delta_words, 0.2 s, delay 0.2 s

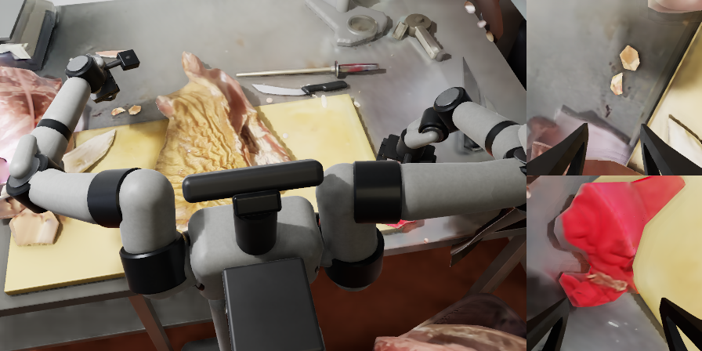R 320 931 677, 1 100 1, -93 0 36, 77. L -398 909 926, 1 91 42, 49 36 -79, 43. Camera 1040, 0 81 59, 100 0 0

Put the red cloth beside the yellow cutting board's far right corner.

R right 2 down 26 near 6 tipnear 1 cw 2 open 1 L right 0 open 1
